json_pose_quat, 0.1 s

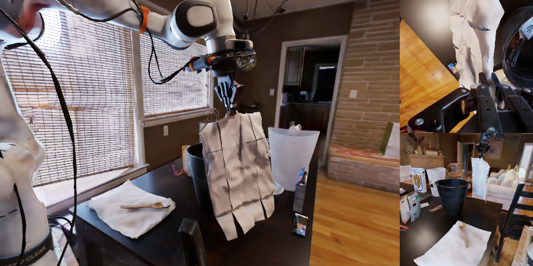R 532 -232 473, 19 -9 -98, 37 93 -2, 9. Camera 7 -598 541, 70 68 -22, 70 -72 1
{"arm": {"position": [0.532, -0.232, 0.473], "rotation": [0.104, 0.187, 0.976, -0.028], "gripper": 0.009}}

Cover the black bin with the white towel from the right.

{"arm": {"position": [0.605, -0.171, 0.519], "rotation": [0.128, 0.202, 0.971, -0.024], "gripper": 0.000}}
